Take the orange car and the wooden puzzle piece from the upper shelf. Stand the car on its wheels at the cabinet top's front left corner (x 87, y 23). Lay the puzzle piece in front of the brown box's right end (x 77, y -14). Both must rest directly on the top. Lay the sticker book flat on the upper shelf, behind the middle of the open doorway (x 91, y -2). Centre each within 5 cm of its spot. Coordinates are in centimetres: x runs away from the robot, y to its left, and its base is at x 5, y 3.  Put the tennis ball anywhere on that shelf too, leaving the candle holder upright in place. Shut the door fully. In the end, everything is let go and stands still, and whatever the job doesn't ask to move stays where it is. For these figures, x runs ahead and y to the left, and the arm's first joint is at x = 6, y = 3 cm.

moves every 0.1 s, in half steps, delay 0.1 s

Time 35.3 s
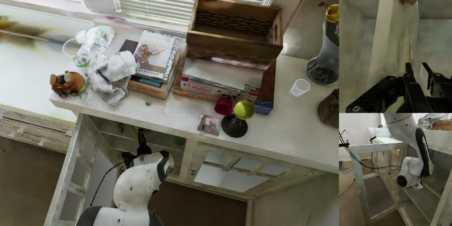C563 R460771364481529594494404528019e467651244

R513526449476500496500
R511518439476502505527
R508510431479504513527
R487500440481510540523e540466478
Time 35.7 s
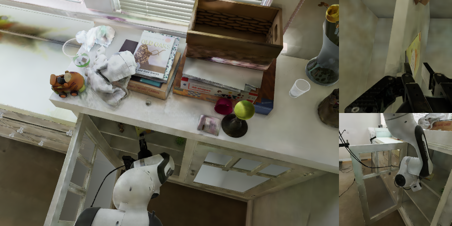C563 R462773357482536591493407535027e468648243

R469502441478514562515e552474476
R453504458475520578506
R448496480476522586500
R443486501476524590500
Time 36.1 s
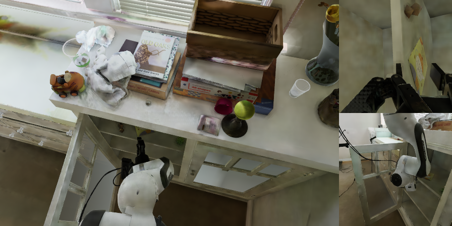C563 R457773350477538590521412543046e472644241

R438484512476522590500
R433484519476524592500
R431488525476526592500
R442496527476532592500
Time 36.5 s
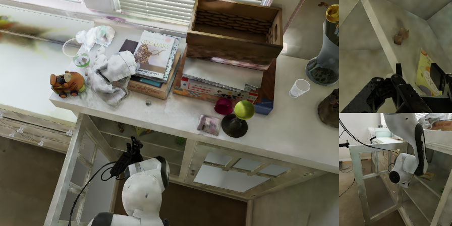C563 R446770350471536589560434546046e476645239

R456504531475534589500
R473510538474538587500
R486516548474540585500
R494522560478534571500
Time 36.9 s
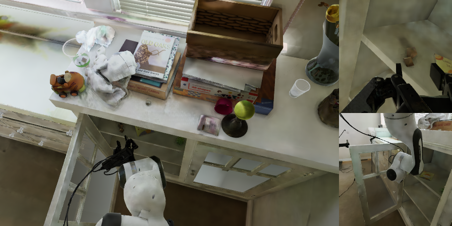C563 R436768351468533589586470542046e479648239

R500528572482528557500
R508526562486520538500
R514522549490516524500
R517516536493512517500
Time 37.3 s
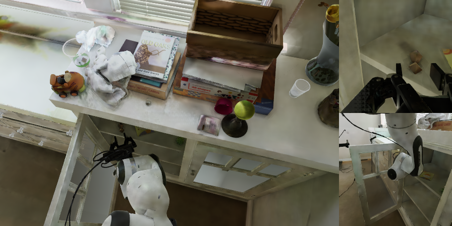C563 R433770357469531590594493534046e481654240

R516512529493510512500
R516510524493508510500
R514508523493508510500
R515506522496508509500
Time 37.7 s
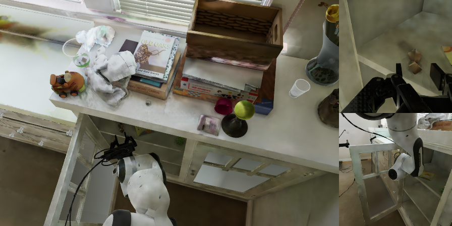C563 R433771359470532590594497533046e481657241

R513504516498506506500
R509504508
R506502502
hold
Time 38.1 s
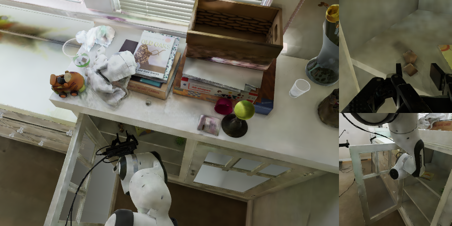C563 R435772361472533590595501530046e482659241

R499498497
R497496497
R497496497
R499496497
R499498497
R499498497
R499498497
R499498497
R490506522
R483516549
R477522568
R470530579
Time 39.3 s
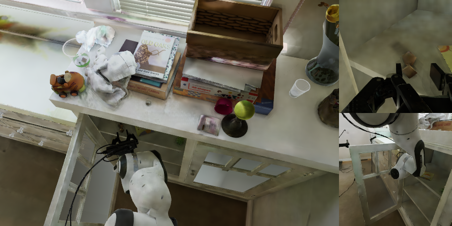C563 R435772363472533590595500530046e481660241

R472534571
R478538560
R490534544
R498528530
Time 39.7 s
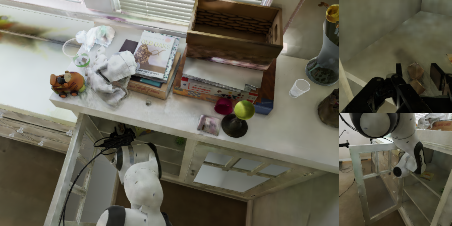C563 R431773372472533590595500530046e475667244

R501520518
R502516512
R500514511
R497512507
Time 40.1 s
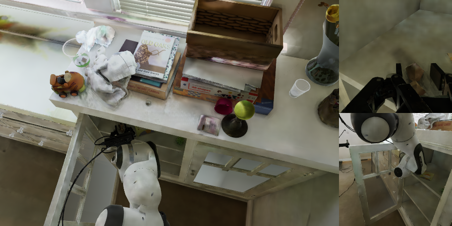C563 R431775374472533590596500529046e473670245

R496508505500498500460
R495504502500498500460
R497500501500500500460
R500498500500500500467
